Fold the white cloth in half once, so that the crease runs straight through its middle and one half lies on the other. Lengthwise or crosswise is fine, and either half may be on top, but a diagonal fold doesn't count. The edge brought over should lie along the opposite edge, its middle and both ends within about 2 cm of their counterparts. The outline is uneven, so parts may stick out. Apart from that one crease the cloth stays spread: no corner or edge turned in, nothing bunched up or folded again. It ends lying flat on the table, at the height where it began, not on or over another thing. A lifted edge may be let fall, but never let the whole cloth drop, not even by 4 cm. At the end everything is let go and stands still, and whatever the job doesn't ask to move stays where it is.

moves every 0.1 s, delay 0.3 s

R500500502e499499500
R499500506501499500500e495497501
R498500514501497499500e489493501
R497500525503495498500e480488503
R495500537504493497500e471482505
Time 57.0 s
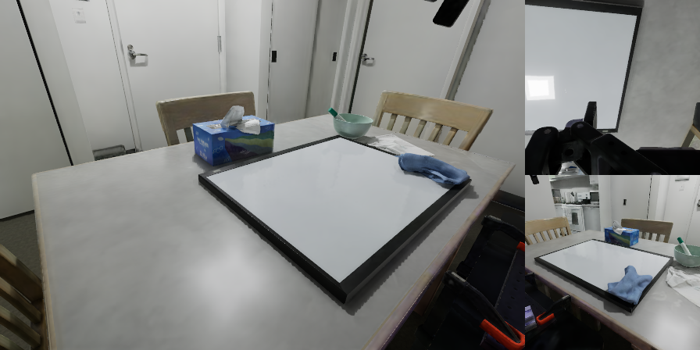C527 R542499327473596506431485429089e665425264

R493500548504491497500e462477510
R493501558505489496500e455473515
R494503568505488495500e449471522
R497506576505487494500e445470529
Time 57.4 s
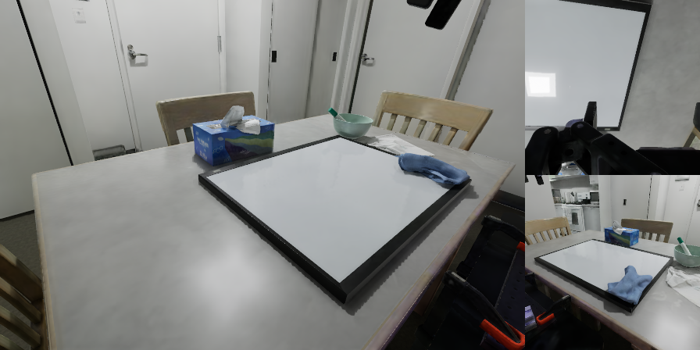C527 R542499333474596508435489425089e660422265

R501510583505485494500e442471536
R506513590504484493500e441473544
R512518596504483493500e442476551
R519522601504483493500e444480559
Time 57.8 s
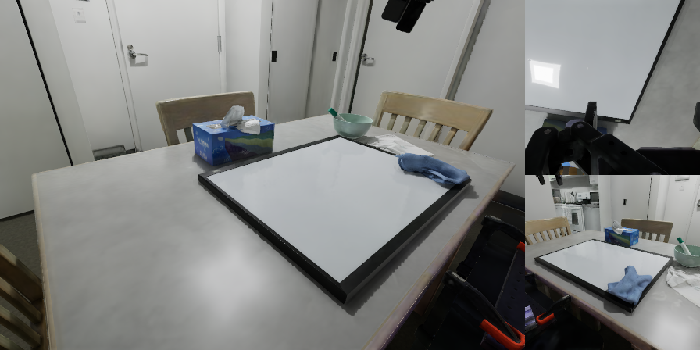C527 R543501353478597511444496418089e647416269

R527527604504482492500e448484565
R536531605504482492500e454490571
R545535604503481492500e460495575
R553539602502481493500e468501579
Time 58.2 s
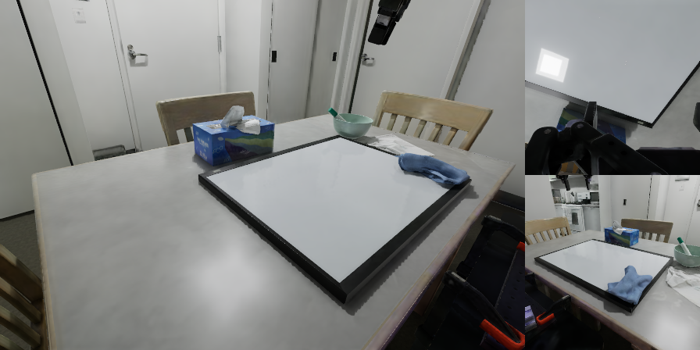C527 R550507380483598512457503410089e633410282

R561543598502481493500e476506580
R568547593502481493500e484511580
R574550586502482493500e491516578
R578551578501482493500e497520575
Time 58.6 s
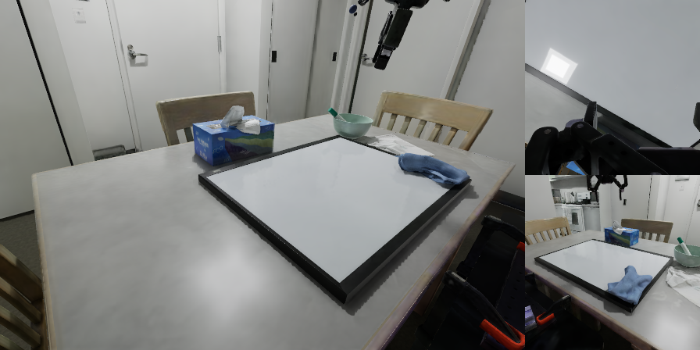C527 R567519408488599512474508404089e623409301

R580551570501483493500e504523571
R578550561501483495500e511525565
R574548552501484496500e515526559
R569545543500485496500e517526552
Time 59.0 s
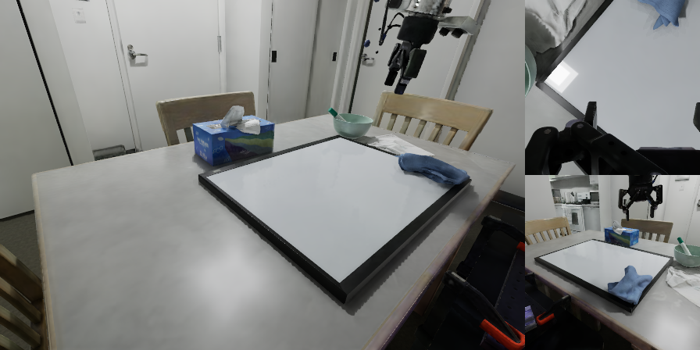C527 R593535430494599510491510401089e622413322

R562541536500486496500e517525545
R554535530501488497500e517523537
R545529525501490498500e515520530
R536521520501492498500e512516522
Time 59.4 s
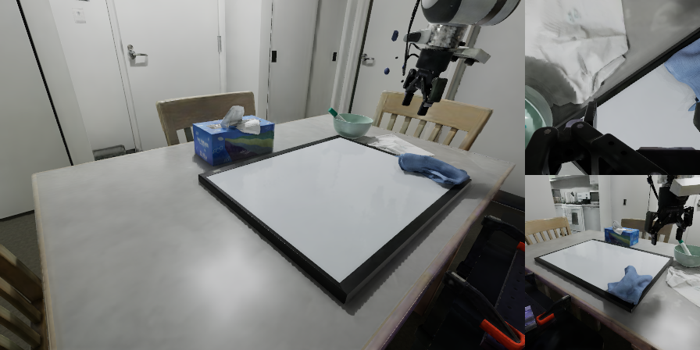C527 R617550441497600508505508400089e626420337

R524513516501494498500e508511515
R513505513502495499500e504507509
R506500511502496499500
R503497509502497499500
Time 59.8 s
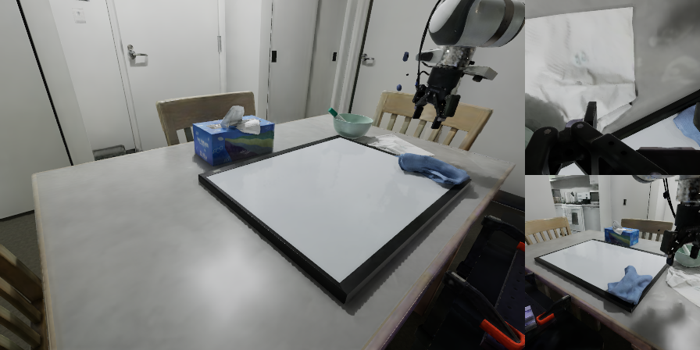C527 R629559445498600507512507401089e629424344

R503496508
R503497507
R502497506
R502498505
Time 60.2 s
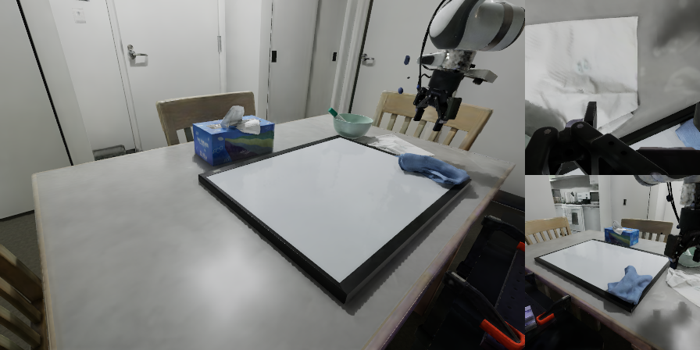C527 R630559446498600507514507401089e630426346

R502499504
R502500502
hold
hold
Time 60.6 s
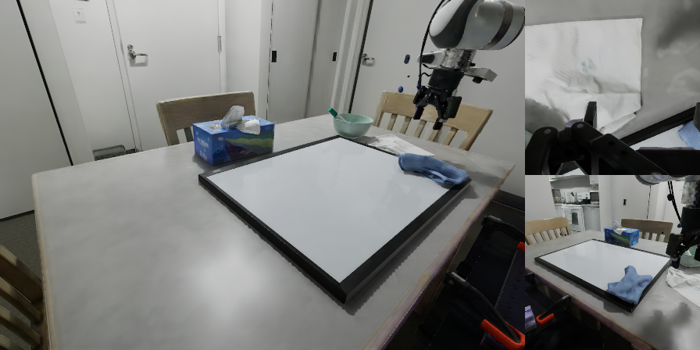C527 R630558447498600508515508401089e630426346

hold
hold
hold
hold
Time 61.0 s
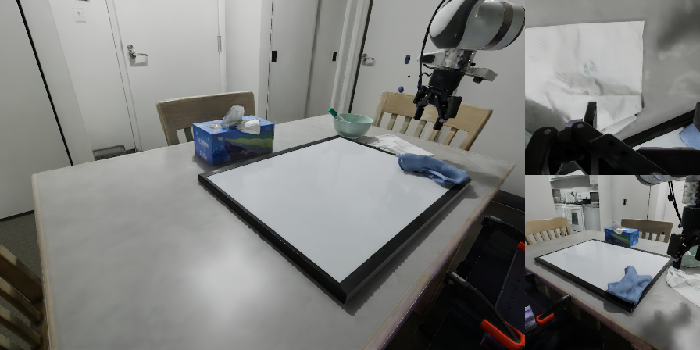C527 R631559448499600508515508402089e630426346

R501515500498499500460
R502530500497497500460
R502533500496497500460
R502538502497497500460
R502537503498497500469
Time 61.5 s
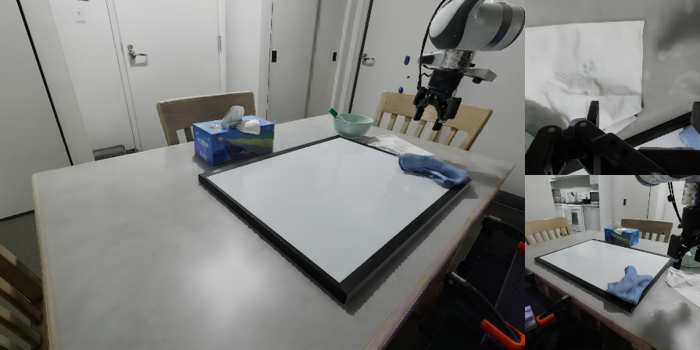C527 R631561447499600507516507402074e630427348

R502534504498498500480
R501526503498498500490
R501521503
R500516503
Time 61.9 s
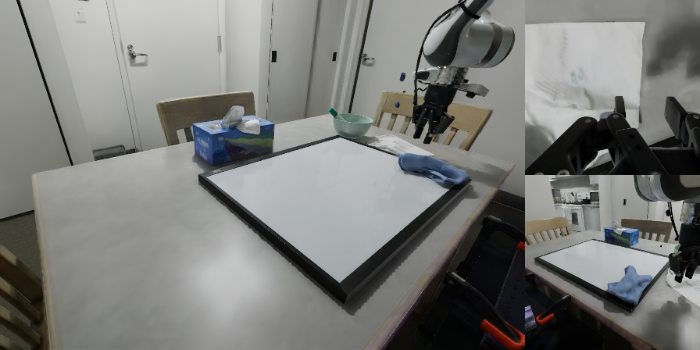C527 R631572447499600504519504402034e631432353

R500513503
R500509502
R500507502
R500506501
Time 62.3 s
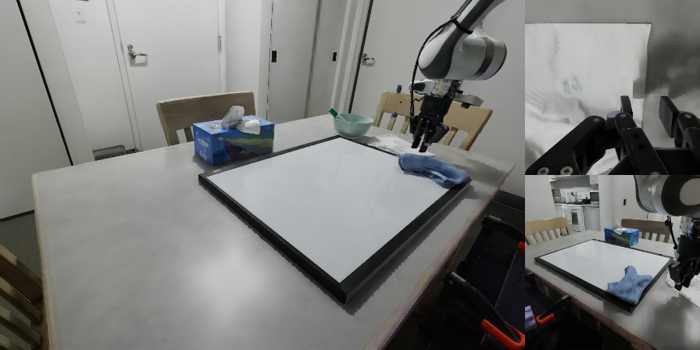C527 R631578447499600503520503402033e631436357

R500506501
R500506500
R500505500
R500505501
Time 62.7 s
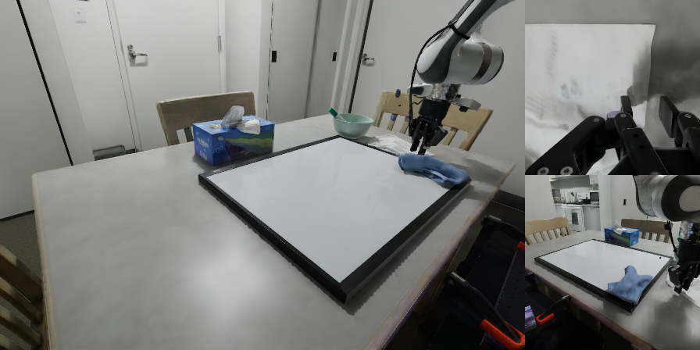C527 R631581447499600503520503402033e631438358

R500504501
R500504501
R500504500501500500495
R500504500501500500495
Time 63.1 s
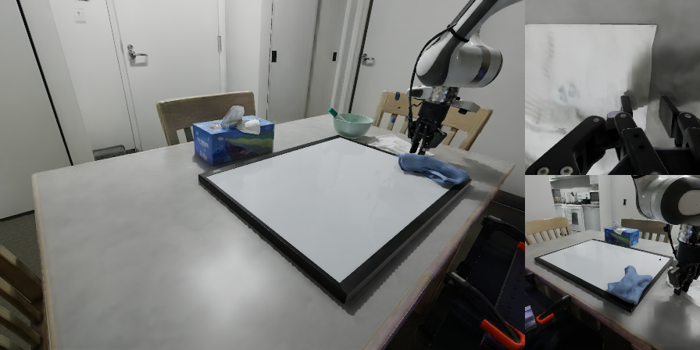C527 R631582447499600503520503402033e631438359

R500504499500500500468
R500504497499500500472
R500504497499500500477
R500505496499500500487
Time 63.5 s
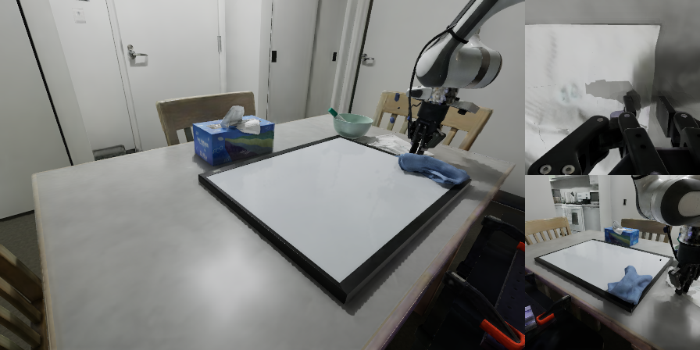C527 R631582448499600504520504402024e631439359

R500504496499500500492
R500504496499500500492
R500504496499500500491
R500504496
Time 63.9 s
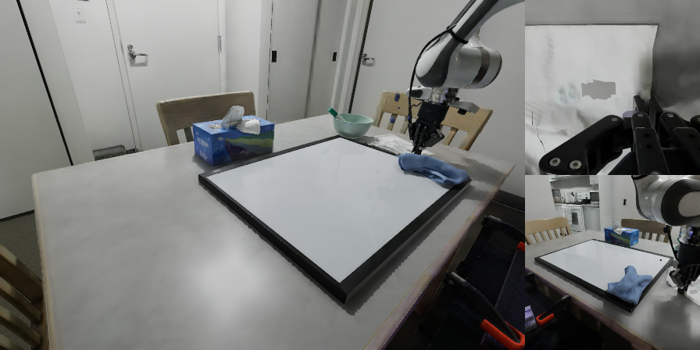C527 R632582448499600504520504402009e631439359

R500504496
R500504496
R500504496
R500504496
R500504496
R500504496
R500504496
R500504496
R500504496
R500504496
R500504496
R499487497
R499471498
R498453504500500500491
R496437510501499500491
R493427521501498501491
R490426529501497501491
R488438535500497501491
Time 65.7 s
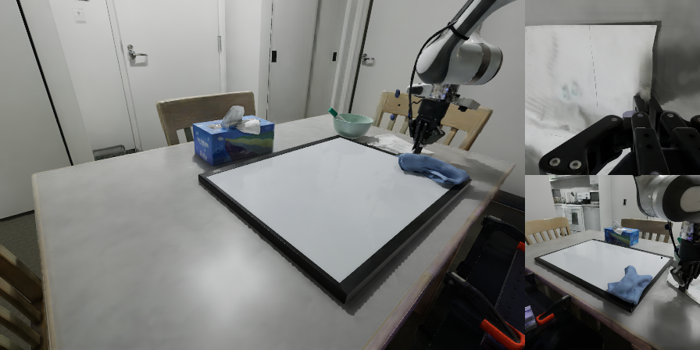C527 R631576450499600505521505402009e631437357

R486452538500497501491
R487466536500497502491
R487480540500496502491
R487489544500496502491
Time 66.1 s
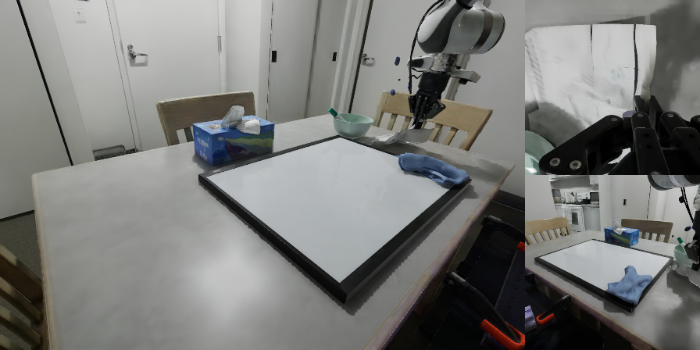C527 R629558460500600506523506403009e630433355

R488495544500496502491
R488503547500496502491
R488509548500496501491
R489511546500497501491
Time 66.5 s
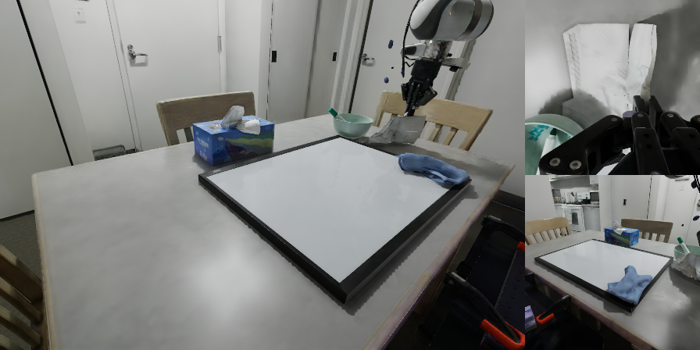C527 R626554471499600508527508404009e629438358

R489518544500497502491
R490520541500497502491
R493517535500498502491
R494516529
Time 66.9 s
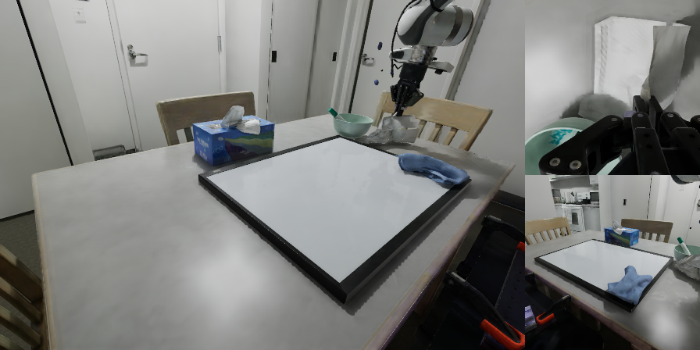C527 R623559482499600508530508405009e628449366

R495513524501499502491
R496510520
R497506516
R498503513
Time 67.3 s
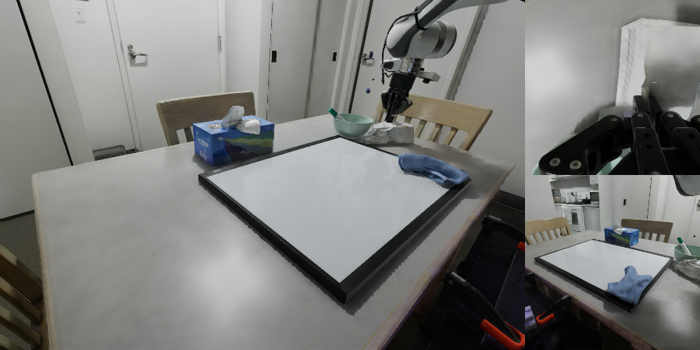C527 R621567490499600508532508406009e627460372

R498500511
R498498509
R498498508500499502491
R498498507
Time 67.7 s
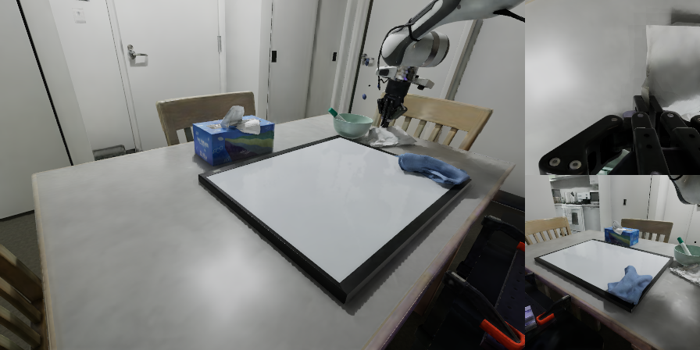C527 R620572493498600509533509406009e627467374

R498498507
R499496506
R499494505
R499492504
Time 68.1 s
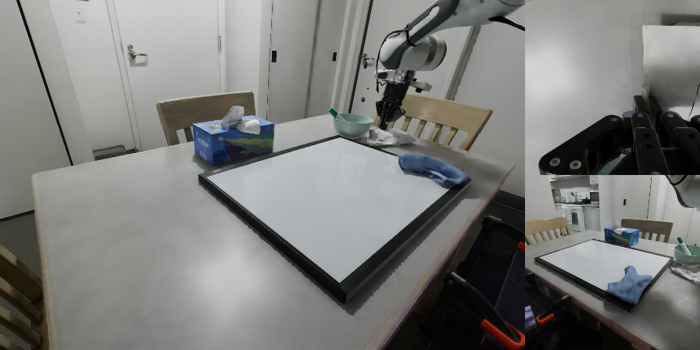C527 R620575494498600509534509406009e626470375

R499490503
R499491503
R499493502
R500497500
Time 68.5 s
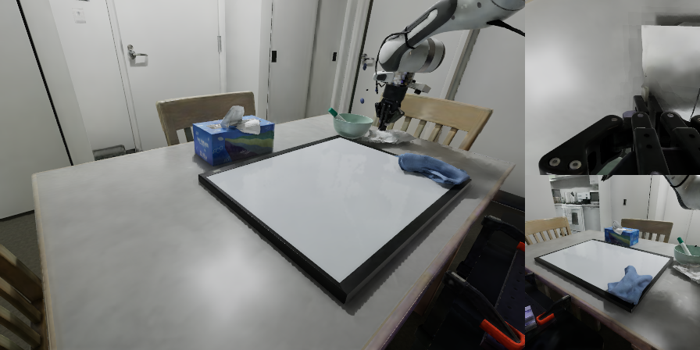C527 R620575495498600509534509406009e626472375

hold
hold
hold
hold
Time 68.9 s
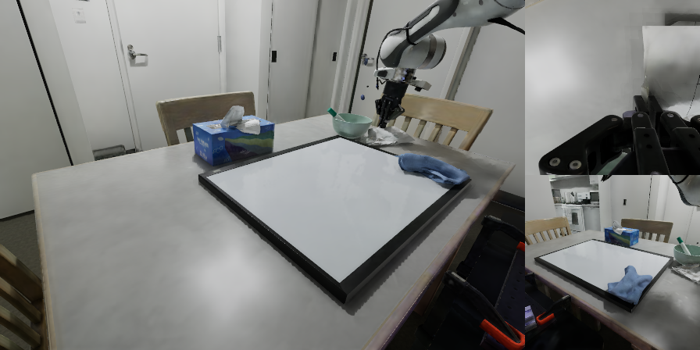C527 R620573496497600509533510406009e627472375

R500500499500500500528
R500498499500500500528
R500488499500500500540
R501477498500500500540
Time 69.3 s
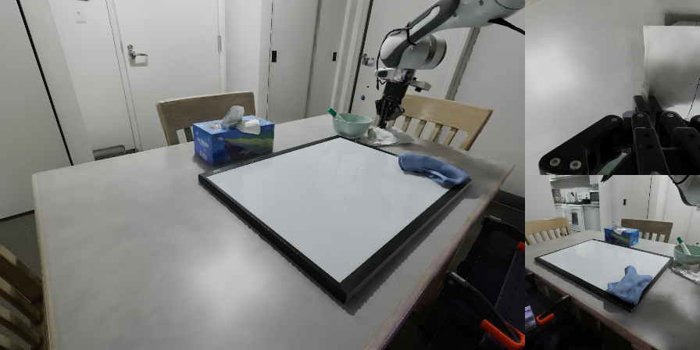C527 R620573495496600509533510406010e627472375

R502456493500500500540
R502439487500500500540
R503428476499500500539
R503426465498500500530
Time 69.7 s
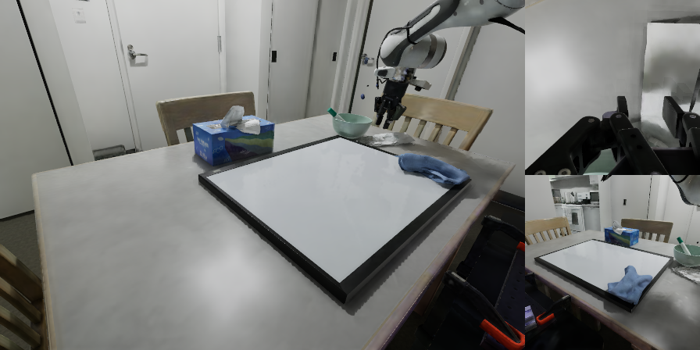C527 R620570496496599510533511406049e627469374

R504436459498500500520
R504447456497500500510
R503464460
R503476465
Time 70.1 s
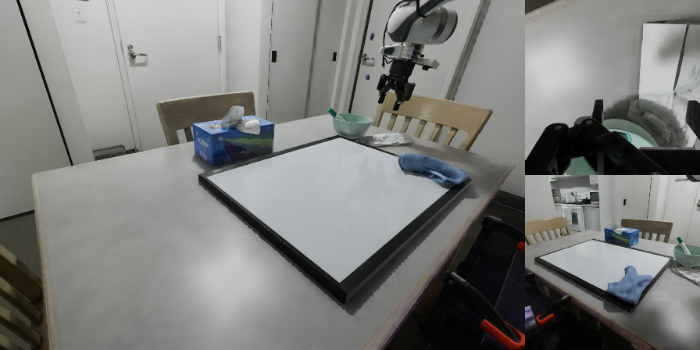C527 R620549494496599511534512407087e628457370

R502488473
R502495480
R501498485
R501498488
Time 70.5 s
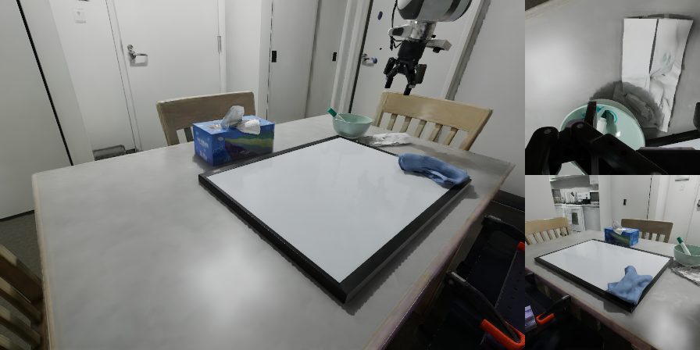C527 R621540487497599510534510407089e628447365

R501497490
R501496492
R501496493
R500497495
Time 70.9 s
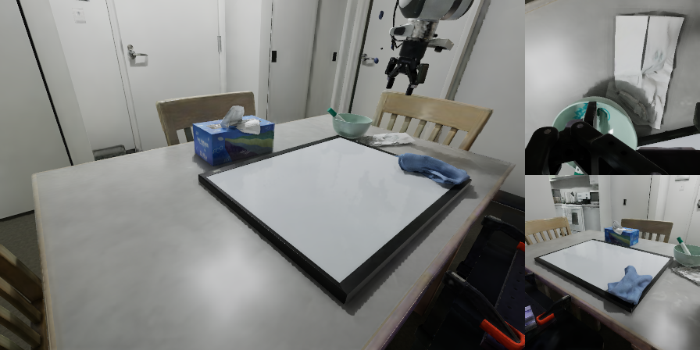C527 R621540485497600508534509406089e628444363

R499499498
hold
R500502502
R500502503
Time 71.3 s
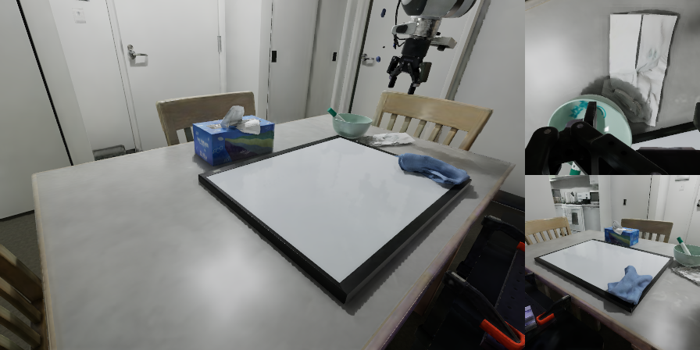C527 R621539483496600508534509406089e629442362

R500501503
R500501503
R501501502
R501501502
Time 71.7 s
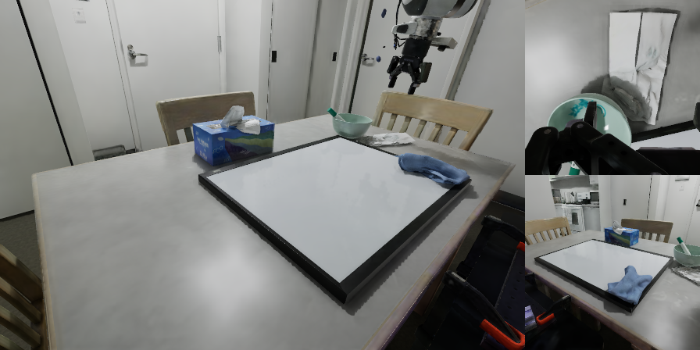C527 R621539483496600509533510406089e629442362

R501501502
R501501502
R501501502
R501501502
R500501502
R500501502
R500501502
R500501502
R500500502
R499500502
R499500502
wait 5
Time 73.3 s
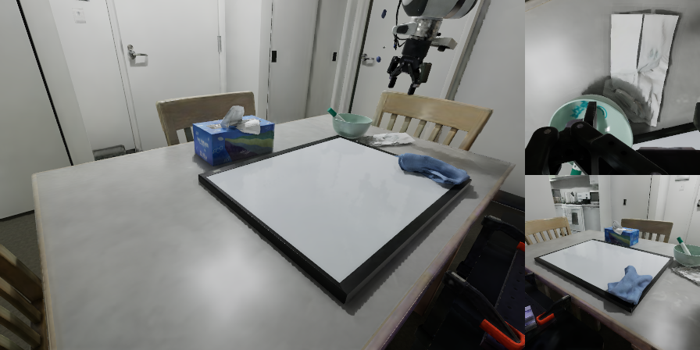C527 R621539484496600509533510406089e629442362

hold
hold
hold
hold
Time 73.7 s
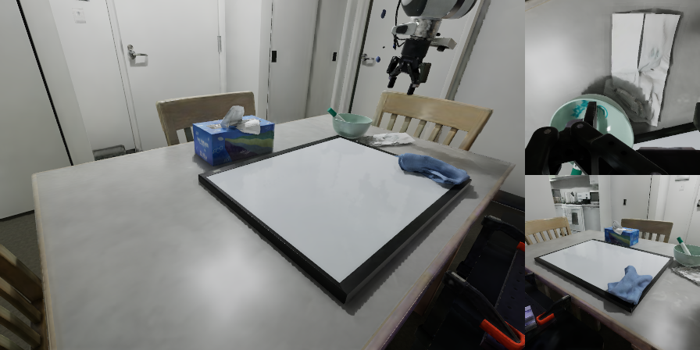C527 R621539484496600509534510406089e629443362

hold
hold
hold
hold
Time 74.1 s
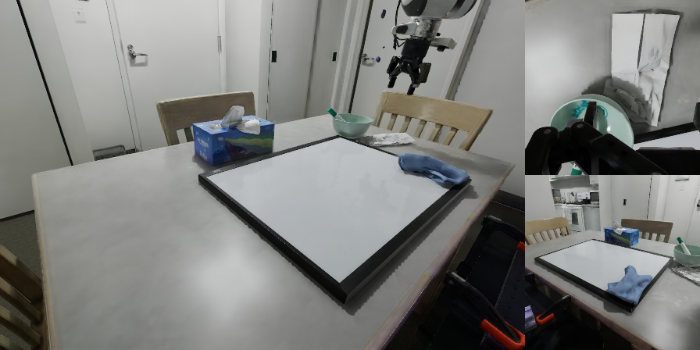C527 R621539484496600509534510406089e629443362

hold
hold
hold
hold
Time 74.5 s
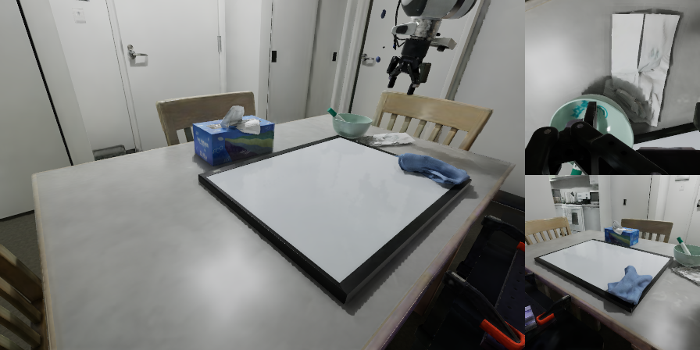C527 R621539484496600509534510406089e629443362

done
